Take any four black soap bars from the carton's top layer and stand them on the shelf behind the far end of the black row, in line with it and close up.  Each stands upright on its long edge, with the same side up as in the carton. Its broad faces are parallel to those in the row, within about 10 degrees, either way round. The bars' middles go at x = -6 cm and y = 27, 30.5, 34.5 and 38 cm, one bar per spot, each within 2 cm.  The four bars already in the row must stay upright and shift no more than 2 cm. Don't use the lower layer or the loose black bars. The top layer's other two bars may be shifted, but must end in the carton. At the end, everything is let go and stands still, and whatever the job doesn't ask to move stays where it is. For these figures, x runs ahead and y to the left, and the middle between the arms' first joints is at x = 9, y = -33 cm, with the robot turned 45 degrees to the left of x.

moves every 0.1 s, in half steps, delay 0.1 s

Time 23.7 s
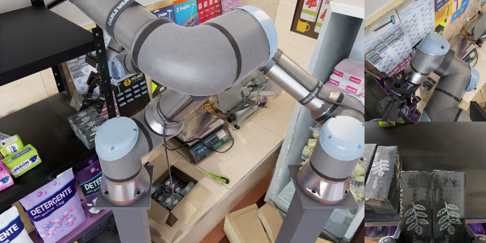C540 R411678496454577456430500572070 L444587494502588547600498501087

R472498474492500507490
R472498474490500508490
R474500475489500510490
R475502473489500510490
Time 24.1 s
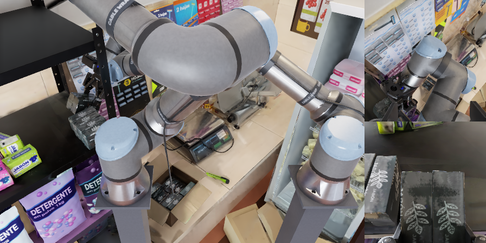C540 R408677493452574454431500572070 L444587494502588547600498501087

R477504474489500510490
R479504478490500508490
R482506481490500508490
R484506482490500507490
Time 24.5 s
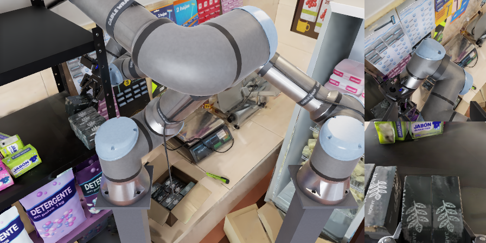C540 R405677491448570451431500572070 L444587494502588547600498501087

R484506482492500507490
R485506485492500507490
R485506485493500506490
R487506485493500506490
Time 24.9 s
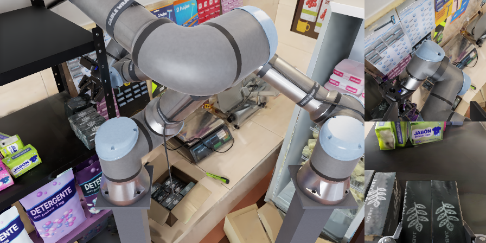C540 R403676489446567448431500572070 L444587494502588547600498501087

R489508486493500506490
R490506489494500504490
R492506490494500504490
R492506490
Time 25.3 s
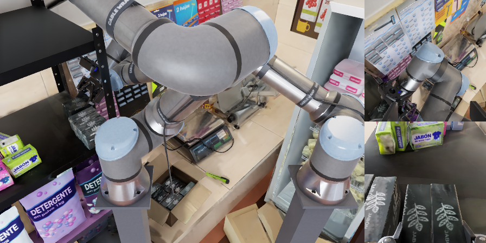C540 R402677487444564447431500572070 L444587494502588547600498501087

R492506490
R493506492497500503490
R493506492
R493506492497500503490
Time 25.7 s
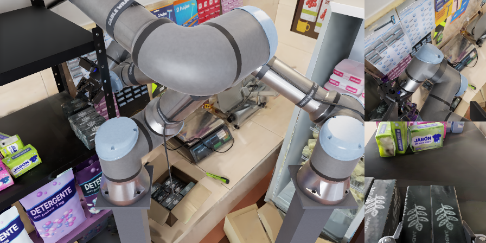C540 R401677486444562446431500572070 L444587494502588547600498501087

R493506492
R493506492497500503490
R493506492
R493506492496500505490
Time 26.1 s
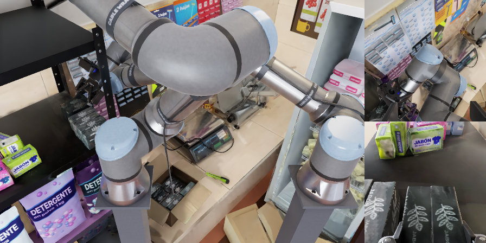C540 R400677486443561445431500572070 L444587494502588547600498501087

R493506490
R495508491
R496508494
R498508495
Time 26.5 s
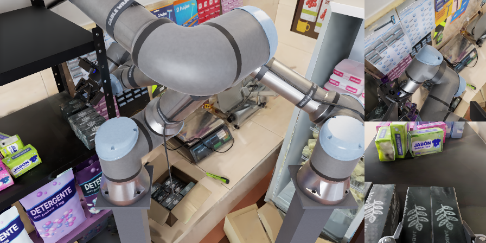C540 R399676485442560445431499572070 L444587494502588547600498501087

R500508496
R499508497
R499508497
R501508498
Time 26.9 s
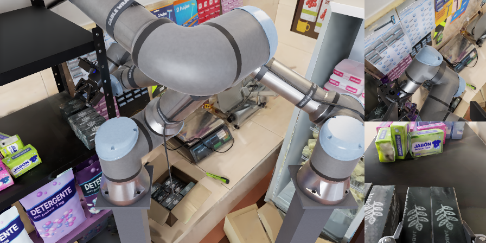C540 R399676485441559445431499572070 L444587494502588547600498501087

R501508498
R500508500
R500508500
R500508500498500499514
R500508500498500499507
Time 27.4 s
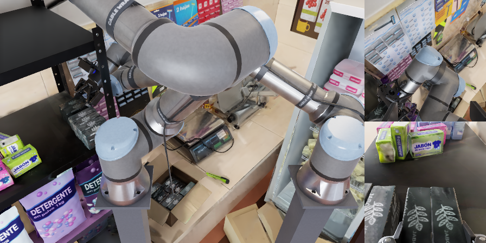C540 R399676485441559444431499572070 L444587494502588547600498501087

R502508501499500497507
R502508501499500497507
R502504501
hold
